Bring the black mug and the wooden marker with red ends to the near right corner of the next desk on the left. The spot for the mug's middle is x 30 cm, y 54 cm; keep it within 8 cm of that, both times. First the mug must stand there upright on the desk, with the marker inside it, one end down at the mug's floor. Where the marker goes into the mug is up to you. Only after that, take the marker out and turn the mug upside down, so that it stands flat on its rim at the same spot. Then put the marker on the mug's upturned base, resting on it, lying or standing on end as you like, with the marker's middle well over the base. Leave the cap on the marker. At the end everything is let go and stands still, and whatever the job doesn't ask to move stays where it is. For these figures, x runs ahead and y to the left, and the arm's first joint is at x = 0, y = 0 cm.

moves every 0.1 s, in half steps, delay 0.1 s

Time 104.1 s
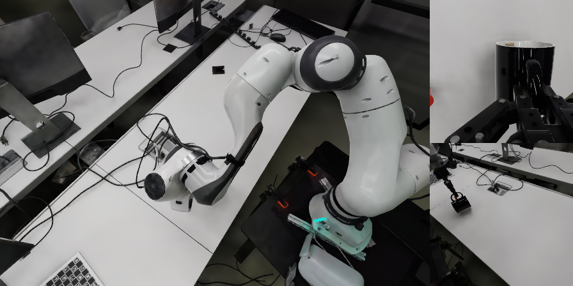C559 R491705331534586539573450547015e559583352

R478492495495508495490
R478488495494508497490
R478486495496506498490
R480486497496506498490
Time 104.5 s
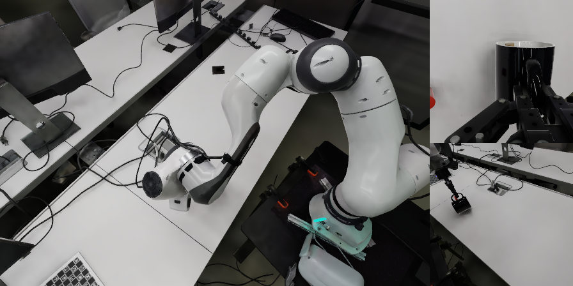C559 R491706331535586537573450547015e558584352

R480486497496506498490
R486490496
R492494497
hold
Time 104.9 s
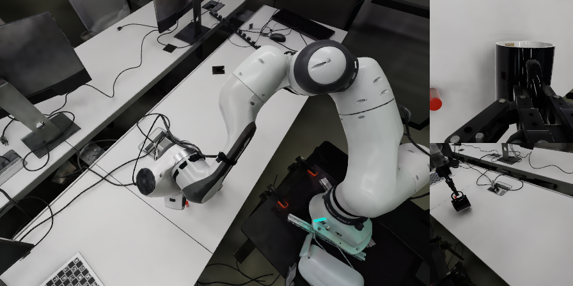C559 R489704331537586535573449546015e557585352

hold
hold
hold
hold
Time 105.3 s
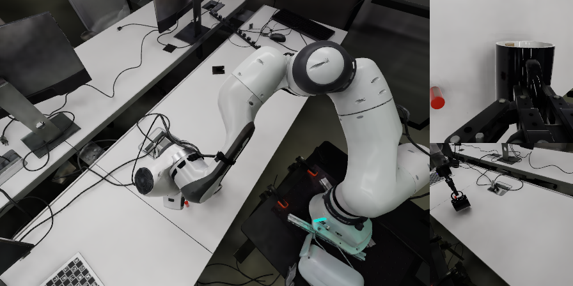C559 R488704331538586534573450546015e556586352

hold
hold
hold
hold
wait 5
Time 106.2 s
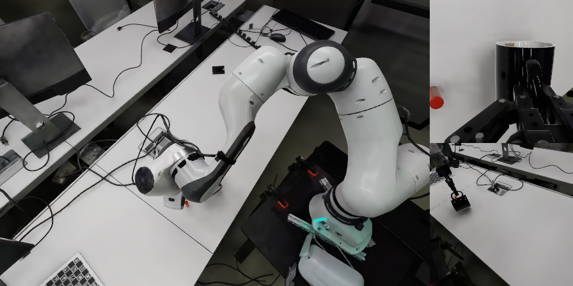C559 R488704331538586534573450546015e557586353

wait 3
R493502509493498495490
R490504517483498488490
R483506524472500480490
R476508527463502475490
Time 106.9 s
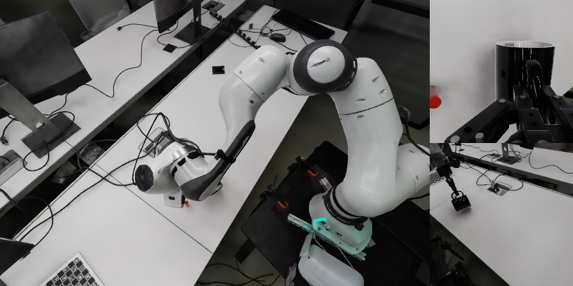C559 R488704332538586533572450548015e557586353

R472514527459504473490
R473520523459504473490
R473522519461504473490
R474522513463504473490
